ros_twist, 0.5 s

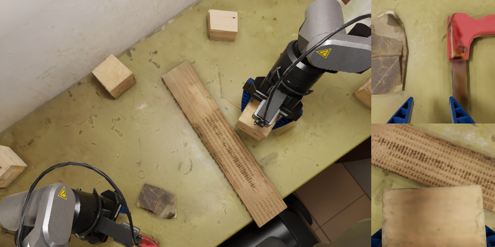R 324 -155 121, -16 39 -91, 92 39 0, 81. L 301 268 58, -37 -24 -90, -55 84 0, 36. Camera 280 92 900, 16 -11 -98, -56 -83 0

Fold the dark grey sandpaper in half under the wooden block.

right_twist: {linear: {x: -0.005, y: 0.270, z: -0.002}, angular: {x: -0.01, y: 0.01, z: 0.48}}
right_gripper: {position: 0.040}
left_twist: {linear: {x: 0.000, y: -0.072, z: -0.017}, angular: {x: -0.15, y: 0.24, z: -0.04}}
left_gripper: {position: 0.030}
